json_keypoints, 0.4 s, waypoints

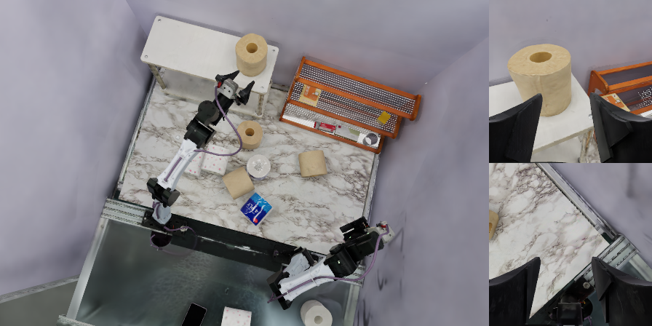R 160 -456 300, 50 -48 -72, -69 -72 0, 67. L 569 77 458, 91 -39 16, -40 -92 1, 61. Camera 98 -43 1522, 17 4 -98, 25 -97 0
{"right": {"points": [100.2, -398.8, 387.3, 190.2, -424.3, 300.4, 130.0, -487.5, 300.5]}, "left": {"points": [460.2, 123.5, 439.8, 553.1, 39.5, 458.9, 585.3, 114.2, 458.0]}}

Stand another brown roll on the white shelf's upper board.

{"right": {"points": [100.5, -399.0, 387.5, 190.5, -424.4, 300.5, 130.0, -487.9, 300.6]}, "left": {"points": [402.2, 125.9, 370.1, 481.1, 34.7, 330.4, 521.8, 107.1, 331.7]}}
